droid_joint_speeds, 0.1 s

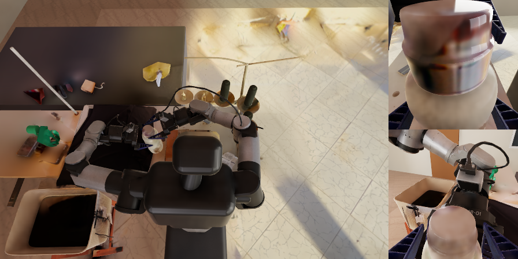R joints -89 -26 79 -68 9 -48 -10, 325 239 302, -35 93 -14, 93 35 4, 82. L joints -28 80 -43 -76 -15 -79 27, 325 233 219, 3 -97 -24, -100 -3 -1, 90. Camera -168 -32 1278, 46 2 -89, 2 -100 -2

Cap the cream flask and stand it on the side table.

[-0.12, 0.07, 0.13, 0.14, 0.10, -0.09, 0.11, 0.21, 0.01, -0.08, -0.03, 0.08, -0.04, 0.00, 0.07, 0.53]
